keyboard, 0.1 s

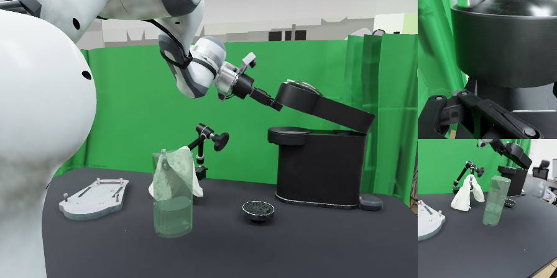R 229 79 890, 87 47 -13, -16 2 -99, 84. Camera 388, 0 20 98, 100 0 0

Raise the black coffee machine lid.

> d6 r10 s1 x1
